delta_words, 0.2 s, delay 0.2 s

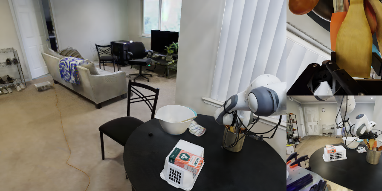R 584 654 1123, 17 68 71, -97 24 0, 61. Camera 904, 0 41 91, 100 1 0

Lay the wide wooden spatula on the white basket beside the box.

R right 1 down 4 away 6 tipaway 1 close 40
